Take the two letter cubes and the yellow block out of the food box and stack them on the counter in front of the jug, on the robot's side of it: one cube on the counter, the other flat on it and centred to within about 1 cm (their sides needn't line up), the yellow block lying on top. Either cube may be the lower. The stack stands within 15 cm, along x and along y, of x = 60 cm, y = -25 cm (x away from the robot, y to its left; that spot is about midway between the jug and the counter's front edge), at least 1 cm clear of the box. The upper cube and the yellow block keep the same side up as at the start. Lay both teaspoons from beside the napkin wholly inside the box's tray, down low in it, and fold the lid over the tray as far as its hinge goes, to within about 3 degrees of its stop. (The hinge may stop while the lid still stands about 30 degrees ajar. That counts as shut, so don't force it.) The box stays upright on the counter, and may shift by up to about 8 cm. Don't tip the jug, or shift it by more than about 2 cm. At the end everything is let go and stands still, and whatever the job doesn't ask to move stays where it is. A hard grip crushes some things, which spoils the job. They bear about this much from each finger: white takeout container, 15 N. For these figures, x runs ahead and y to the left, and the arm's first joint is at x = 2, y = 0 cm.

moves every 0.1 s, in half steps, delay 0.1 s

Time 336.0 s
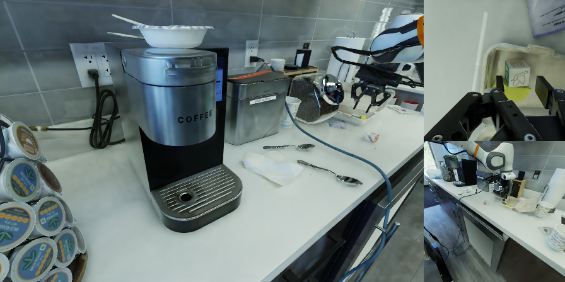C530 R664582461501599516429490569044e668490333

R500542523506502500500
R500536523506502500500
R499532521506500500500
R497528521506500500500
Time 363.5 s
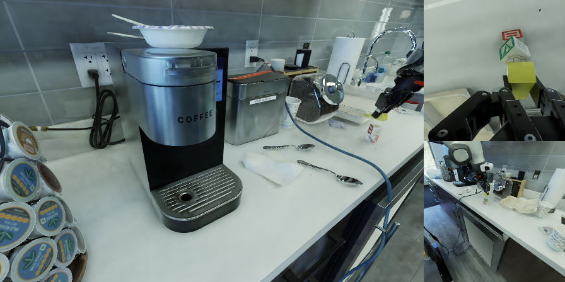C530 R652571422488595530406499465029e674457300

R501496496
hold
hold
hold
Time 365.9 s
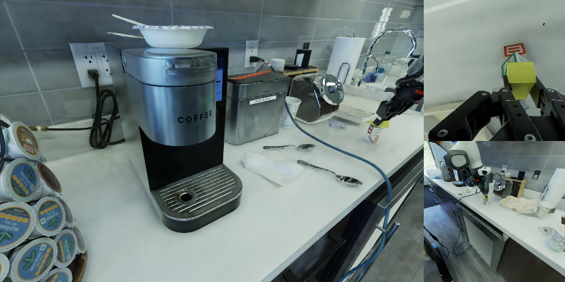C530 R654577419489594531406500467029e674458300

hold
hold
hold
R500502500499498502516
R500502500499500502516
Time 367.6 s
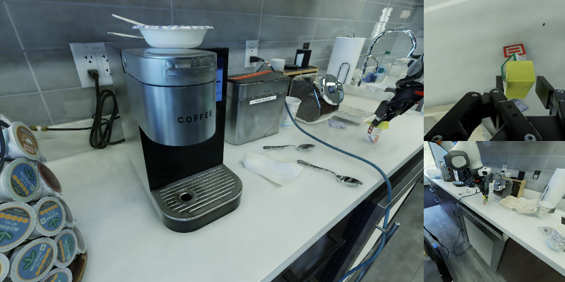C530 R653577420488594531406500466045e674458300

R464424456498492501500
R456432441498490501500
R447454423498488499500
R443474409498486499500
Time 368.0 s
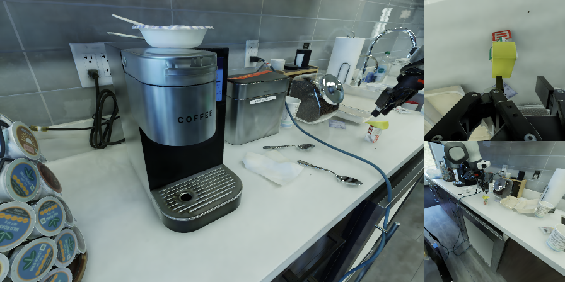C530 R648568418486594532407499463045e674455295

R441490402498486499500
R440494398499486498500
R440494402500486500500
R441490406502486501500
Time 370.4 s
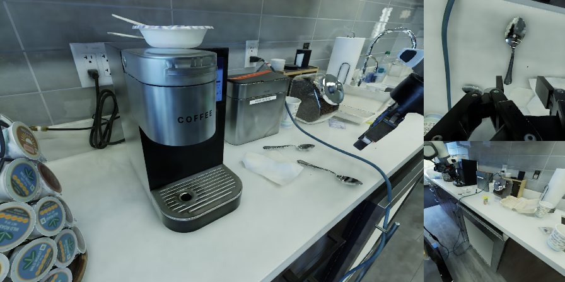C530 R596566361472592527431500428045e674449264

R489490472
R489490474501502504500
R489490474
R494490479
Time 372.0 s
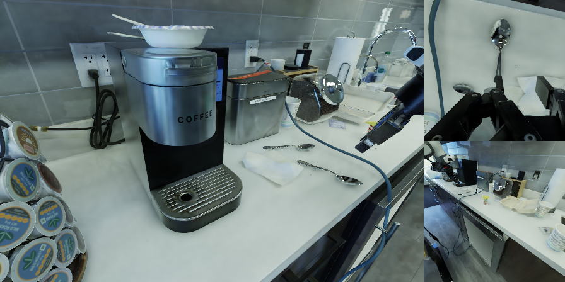C530 R593564356471591528430499429045e675449261

R499502502
R499502502
R499502502
R499502502
R499502502
R499502502
R490526519500500500486
R482550536500502500486
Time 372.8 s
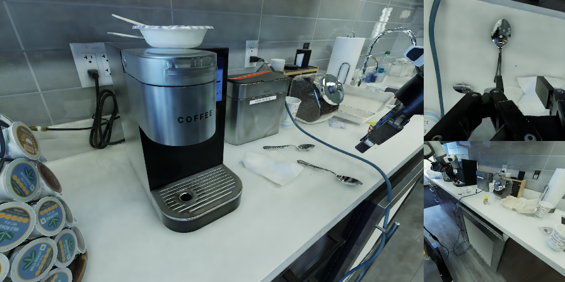C530 R593565356471591528430500428044e675449262

R483548537500502500488
R475562548
R469568556499504502500
R464572561
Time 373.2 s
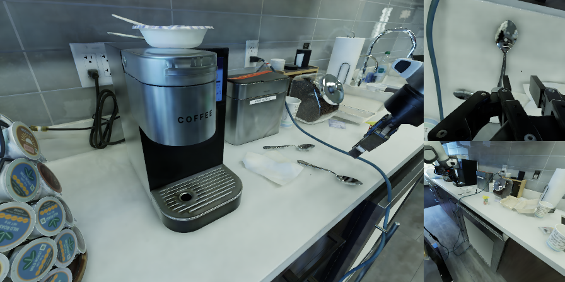C530 R592572360472592528430500429030e671450269

R466560552
R470560545
R474554536
R479548530501502504500
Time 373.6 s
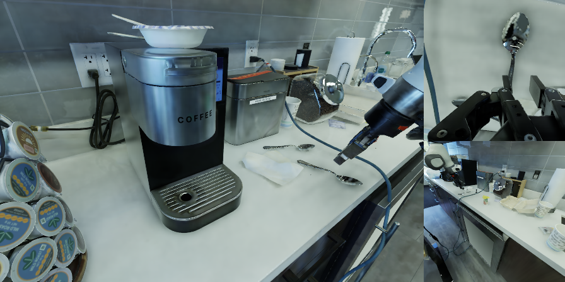C530 R589581365472592528429500430030e665452281

R482542527
R488528524
R491524521
R492520517
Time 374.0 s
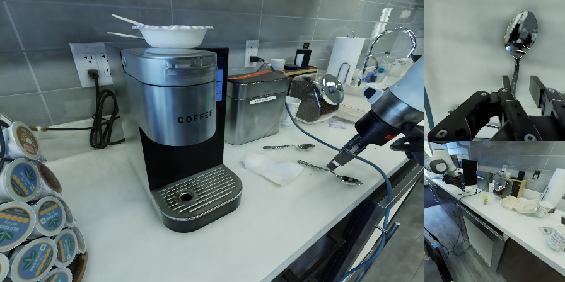C530 R588587367472592528429499430030e663454288

R491518513
R490520511
R492516510
R492516510
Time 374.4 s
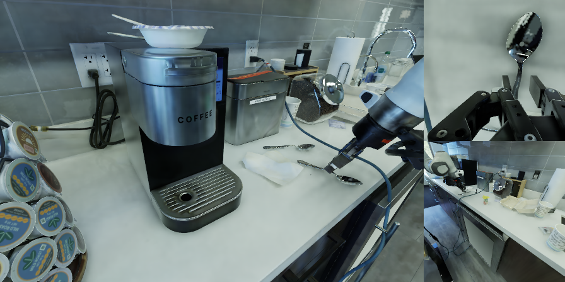C530 R587590368472592528429499430030e661456290

R495516512
R495514512
R494510510
R492506510
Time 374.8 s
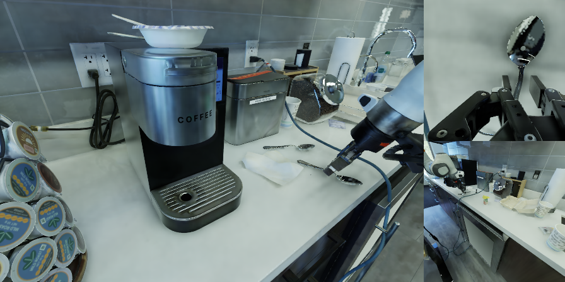C530 R587592368471592528428499430030e660456292

R492502510
R494500510
R494500510
R496500509
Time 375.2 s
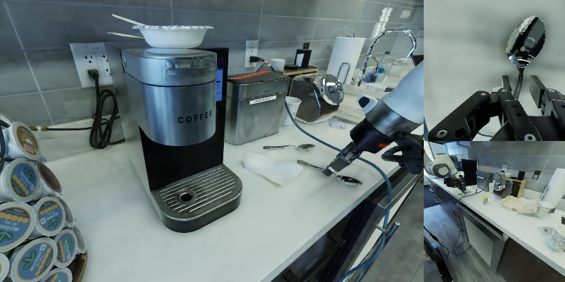C530 R587592368471592528428499430030e660457293

R496500509
R497502505
R499502502
hold
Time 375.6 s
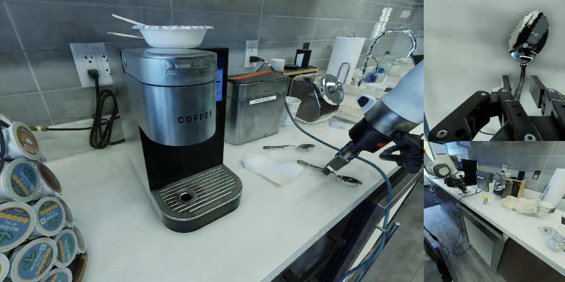C530 R587592369471591529428499430030e660457293

hold
hold
hold
R500498500499500498470
R500498500499500498470
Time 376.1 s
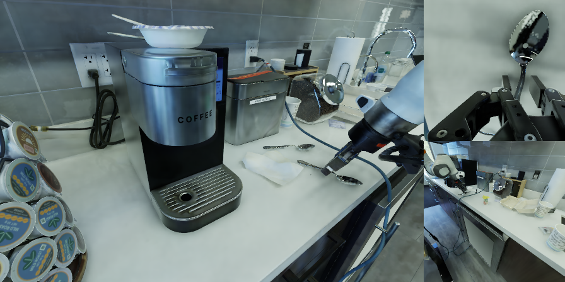C530 R586593369471591529428499430029e659457293

R500498500500500500472
R501500498500502500482
R502500499500502500491
R501500498499500498493
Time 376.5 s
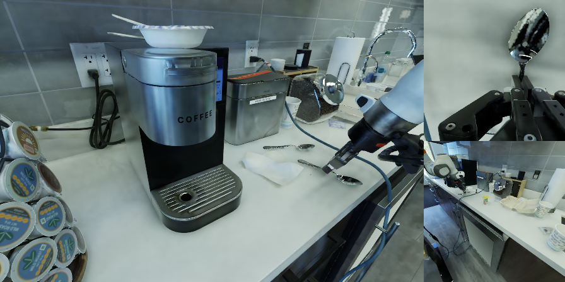C530 R586592369471591529428499430007e659457293

R501500498499500498493
R501500498500500500493
hold
hold
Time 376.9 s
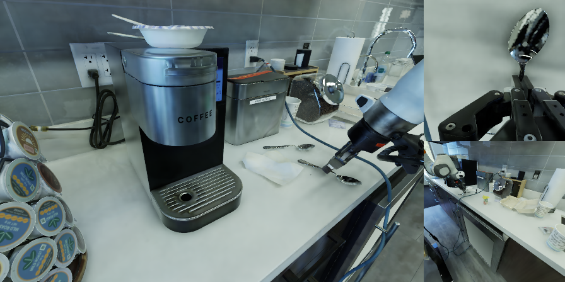C530 R586592369471591529428500430007e659457293

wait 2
R503470497
R503438497
R509394504
R517358508
R536366526
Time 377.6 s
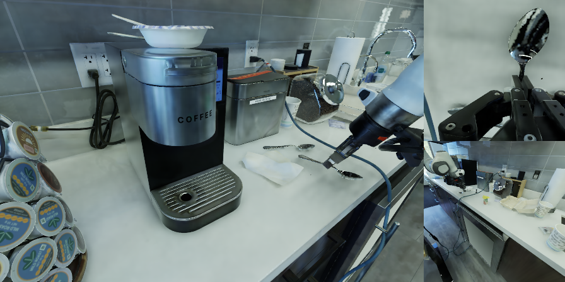C530 R586586370471591529427498432007e662455289

R551390538
R562422548501498498493
R549458537
R549480545
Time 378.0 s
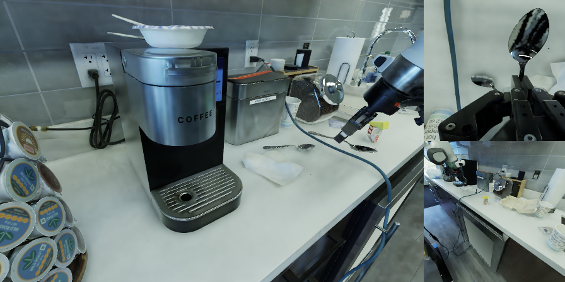C530 R592570376472591531426499433007e668451279

R550490551
R560492563
R547492554
R547494560498496499493
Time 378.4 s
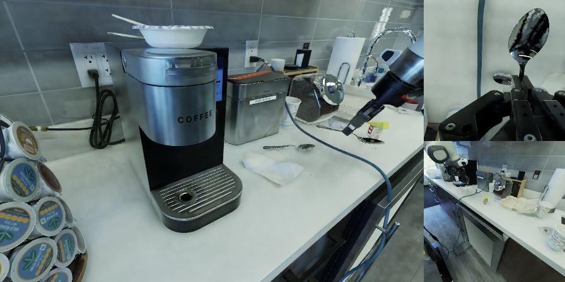C530 R601568383472591531425500433007e669451279

R545496563
R552496571498498501493
R540498560
R543498563
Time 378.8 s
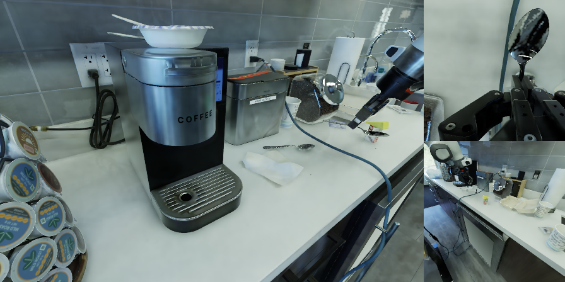C530 R609567391474591531425501434007e670451281

R546498565
R552498573
R543498561
R546500565499496502493
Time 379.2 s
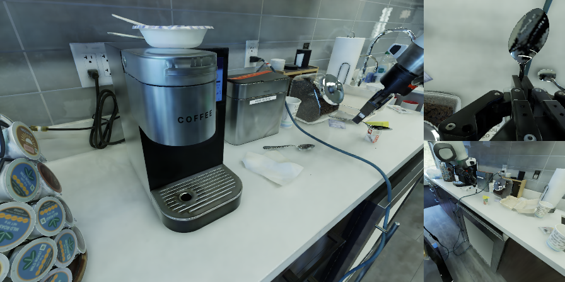C530 R617566399474591531424501435007e671452284

R546500567
R554498573499498502493
R543500561
R545500563
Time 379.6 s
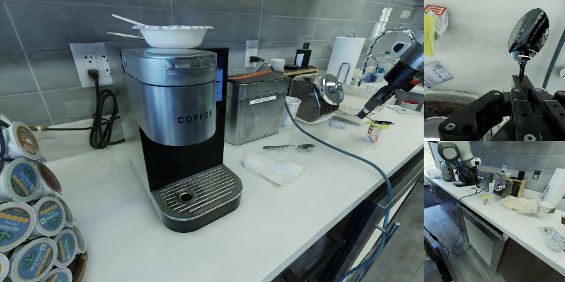C530 R626565407474591532423501436007e672453288

R549502562
R557500568
R546500558499496502493
R550502559
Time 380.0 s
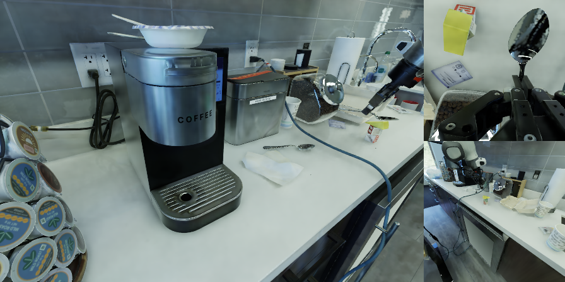C530 R634565415475591532423501437007e672455293

R555504560
R562504564499496502493
R549504553
R552504557
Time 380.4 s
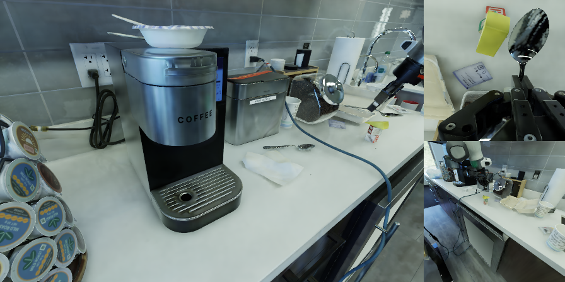C530 R644565422475592532422500437007e674456297

R554504558
R564502564501496504493
R551502555
R549508562
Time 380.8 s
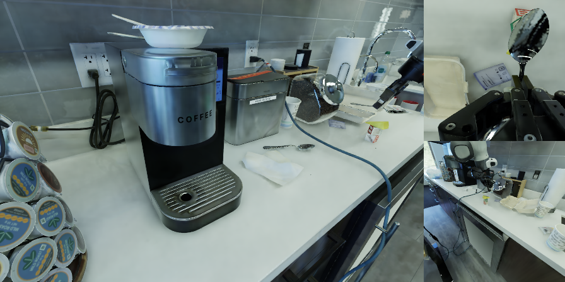C530 R653565429476592532421501438007e675458301

R545512571499496502493
R548516583
R536516569
R529524579501496502493
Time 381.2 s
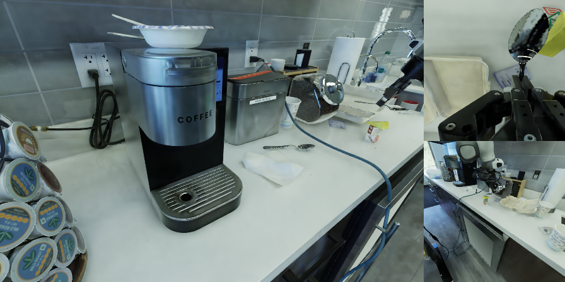C530 R661565436476592532421500439007e677461307

R519530588
R514532595
R511530584
R510530578501496502493
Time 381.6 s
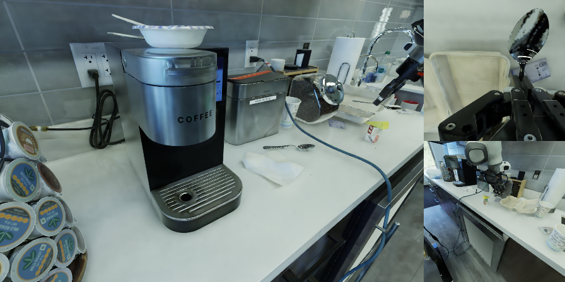C530 R664568446476592532420500440007e678467315

R510526570
R506522564
R506520556
R507518550
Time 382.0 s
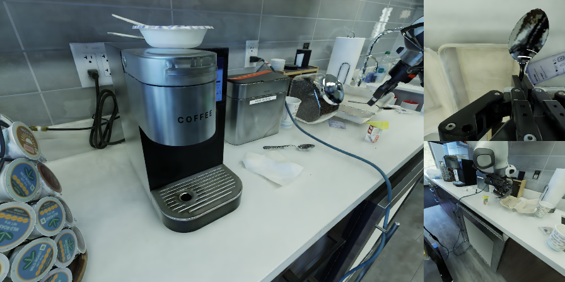C530 R666571454476592532420500440007e678473322

R507516542
R505514536
R505514534
R504514532
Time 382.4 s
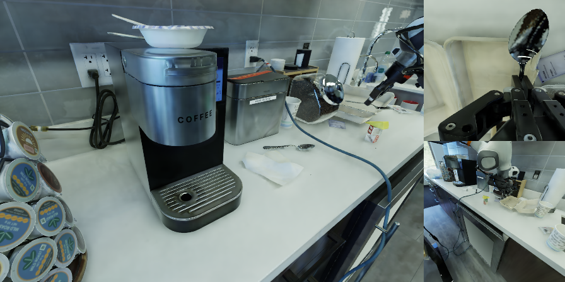C530 R666573459475591532420500440007e678477325

R506514530
R507514525
R505512519
R505510513
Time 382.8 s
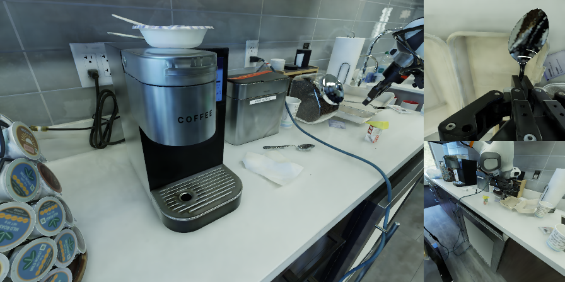C530 R667573462475591532420500440007e678480327

R503508510
R504508507
R504506507
R502506506
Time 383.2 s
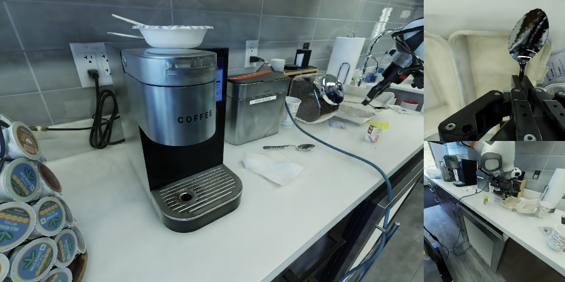C530 R667574463475591532420499439007e678481328

R501504504
hold
hold
hold
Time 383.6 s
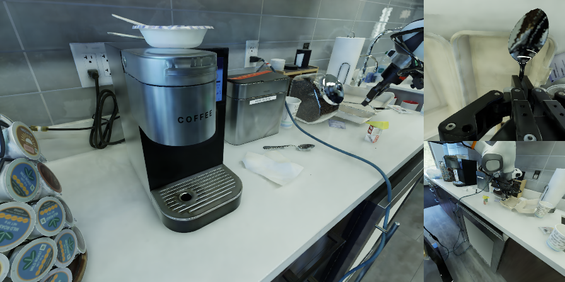C530 R667575464475592532421499439007e679482329

R499498496
R499498496
R499498496
R499498496
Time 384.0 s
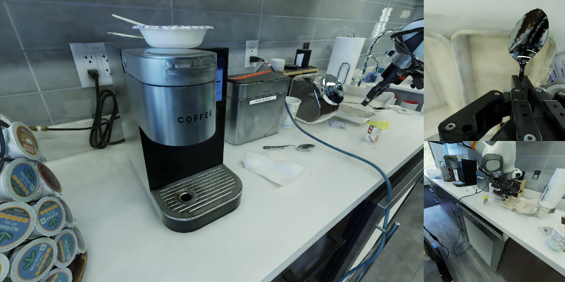C530 R667575464475592532421500438007e678483330

R499498496
R499498496
R482508519
R467516540
R452530560
R443544577
R444550581
R459542566500506500493
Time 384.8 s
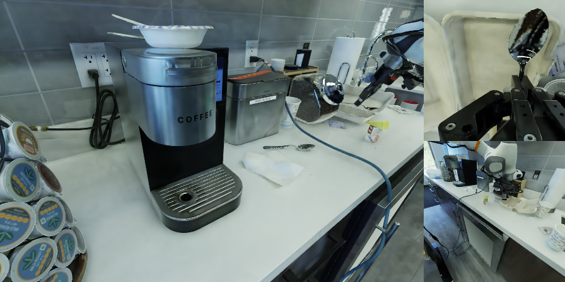C530 R661577469474591531423499437007e677488333

R472544553500508500493
R484544541500508500493
R488542532500506500493
R488536526500506500493
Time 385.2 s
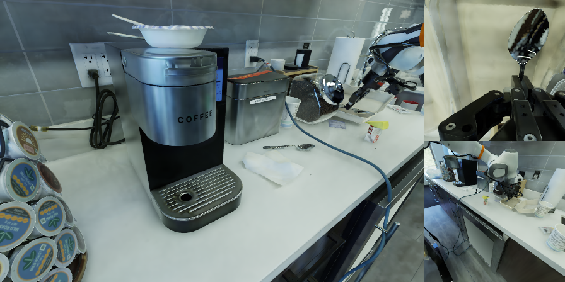C530 R658584475474591531422499437007e676498338

R487532522
R488528518
R488524516
R487522514500506500493
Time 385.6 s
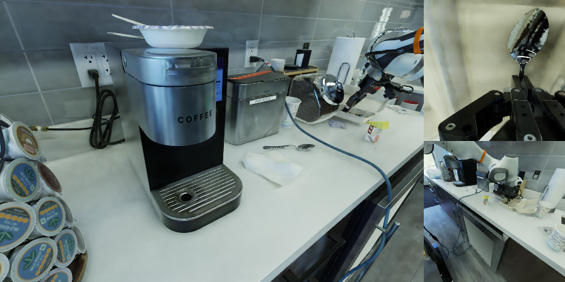C530 R657588476474591531422499437007e675502340

R489522513500506500493
R489524513502506499493
R489518513502506499493
R489514513502506499493
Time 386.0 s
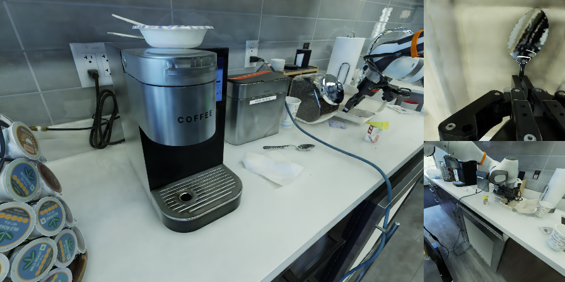C530 R657591476474592530423499437007e675504341

R491508513502506499493
R491506513502506499493
R491506513502506499493
R491506513502506499493
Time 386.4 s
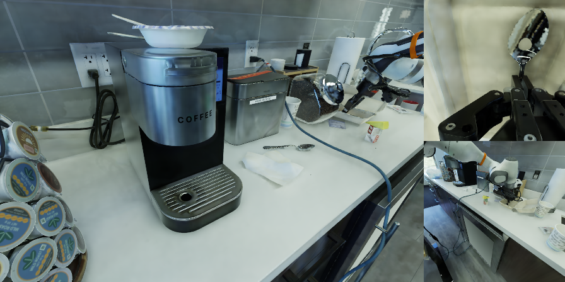C530 R657591477473592530422498437007e675505341

R492506510502506499493
R494506510
R498502507
R501500504
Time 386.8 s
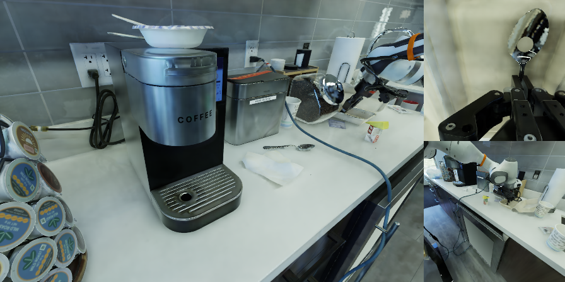C530 R655592478474591531421499439007e675506341

R502498501
R504498499
R504498499
hold
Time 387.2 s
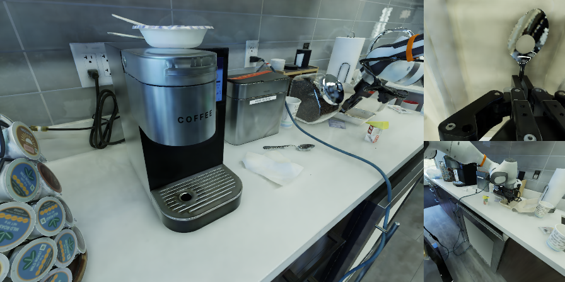C530 R655592478474591532421499439007e675507341

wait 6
R501500498499500498524
R499500498499500498524
R499500498500500500524
R497498497500500500515
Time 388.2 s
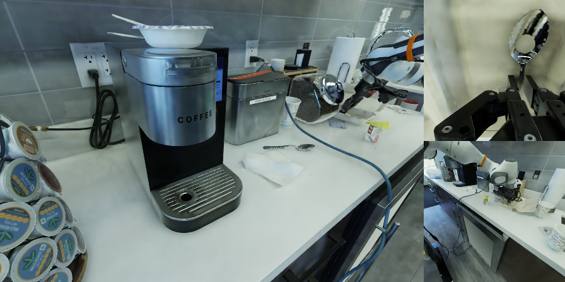C530 R656592478475591532421499439021e675507341

R497498497500500500506
hold
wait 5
R501500496
R507472488
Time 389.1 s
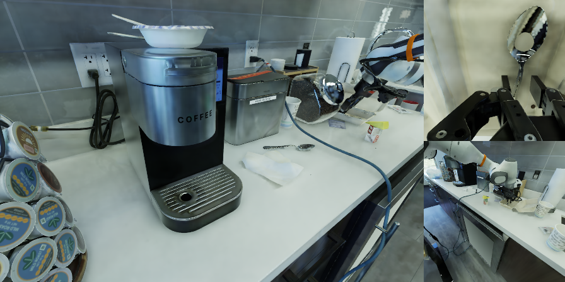C530 R655592478475591532421500439032e675506341

R514444482
R519408460498498501500
R521382439
R515396414497490503500
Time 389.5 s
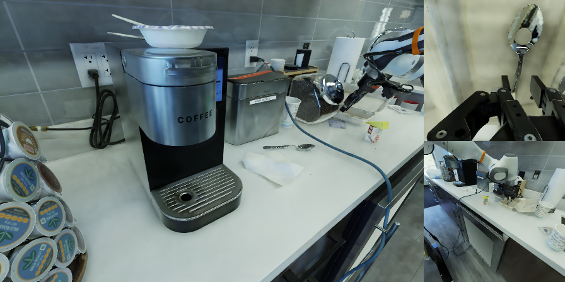C530 R657584477476591534420501440032e675500339

R508418395497482503500
R500444382497474505500
R494470404497478505500
R482478407500476506500
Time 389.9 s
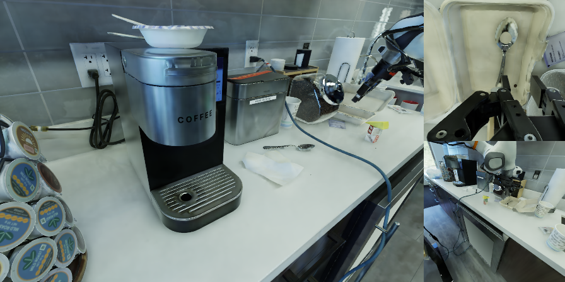C530 R660571466474591531423501436032e676484330

R473480410502476508500
R465478406504474507500
R471480427504478507500
R460480432504478507500
